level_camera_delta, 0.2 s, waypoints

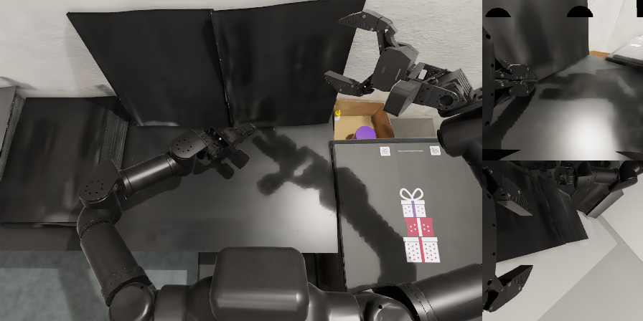R 153 561 404, -78 27 56, 11 -82 56, 108. L -19 1053 407, 56 62 55, -44 78 -43, 0. Camera 1083, -5 96 26, 100 6 0

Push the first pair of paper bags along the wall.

R500501500498500500501 L495493496500499500513
